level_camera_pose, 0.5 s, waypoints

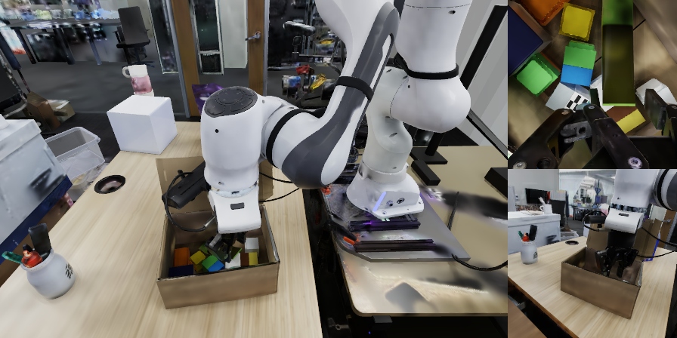R -43 469 335, -4 100 6, 54 -3 84, 48. Camera 537, 0 60 80, 100 0 0
R489617334496600506554497584048

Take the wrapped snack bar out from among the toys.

R488623335493600505556500583048
